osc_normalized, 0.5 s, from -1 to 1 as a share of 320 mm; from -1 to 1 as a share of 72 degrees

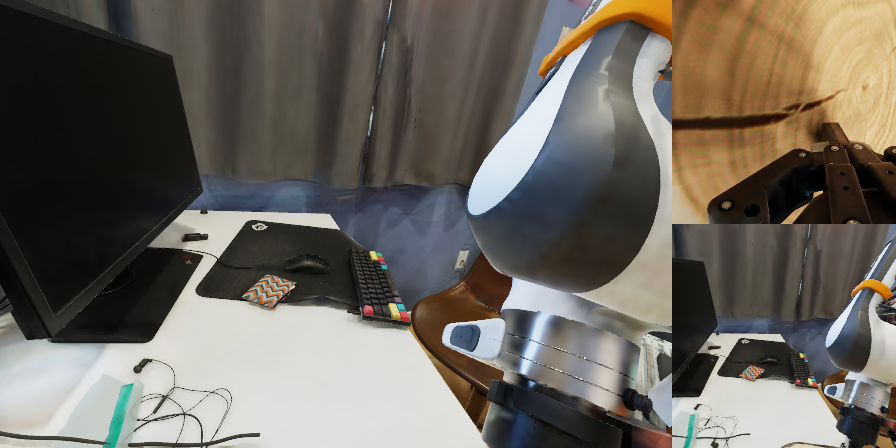R 161 448 87, -19 60 -78, -26 73 63, 0. Camera 214 593 398, 62 -70 -36, -71 -69 12

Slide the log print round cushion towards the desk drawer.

[0.192, -0.132, 0.000, 0.002, -0.001, 0.001, 1.00]
